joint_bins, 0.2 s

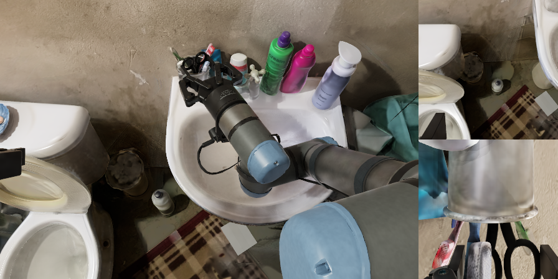R joints 109 -40 100 -230 -78 -180, 695 130 160, 84 51 -17, -51 86 6, 60. L joints 71 -126 113 -103 -82 -16, 373 358 410, 45 -1 -89, -3 -100 -1, 88. Camera 242 67 784, 39 4 -92, 4 -100 -2

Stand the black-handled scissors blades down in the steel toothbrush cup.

128 129 128 127 128 128 57 128 128 128 128 128 128 255
